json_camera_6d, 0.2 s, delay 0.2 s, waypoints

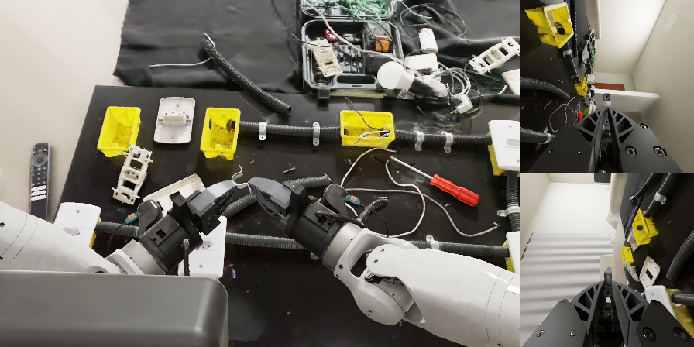R -12 25 738, -76 -51 39, 5 55 83, 12. L -47 23 741, 69 -62 37, -5 -55 -83, 12. Camera 819, 0 -50 -86
{"right": {"position": [-0.012, 0.025, 0.738], "rotation": [0.645, -0.654, 0.395, 0.053, 0.554, 0.831], "gripper": 0.012}, "left": {"position": [-0.047, 0.023, 0.741], "rotation": [-0.721, -0.558, 0.410, -0.048, -0.550, -0.833], "gripper": 0.012}}

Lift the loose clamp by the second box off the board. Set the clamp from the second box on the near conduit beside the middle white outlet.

{"right": {"position": [-0.012, 0.025, 0.737], "rotation": [0.643, -0.656, 0.396, 0.053, 0.553, 0.831], "gripper": 0.030}, "left": {"position": [-0.047, 0.023, 0.741], "rotation": [-0.728, -0.556, 0.402, -0.042, -0.549, -0.835], "gripper": 0.006}}
